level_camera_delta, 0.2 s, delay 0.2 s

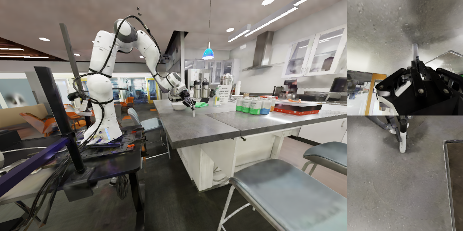R 154 161 770, 45 75 -48, 73 0 68, 15. Camera 229, -1 27 96, 100 4 0

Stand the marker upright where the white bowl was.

R517494497495501495485
